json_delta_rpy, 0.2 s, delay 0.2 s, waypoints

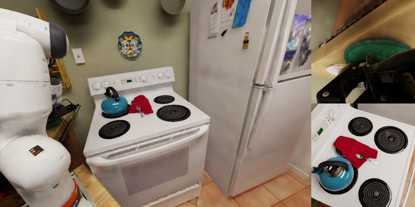R 134 600 61, -15 59 -79, -97 -25 0, 30. Camera 39 -435 462, 67 60 -43, 64 -77 -9

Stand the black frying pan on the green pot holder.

{"arm": {"position": {"x": -0.4, "y": -0.1, "z": -0.8}, "rotation": {"roll": -0.7, "pitch": 0.2, "yaw": 0.3}, "grip": 0.72}}
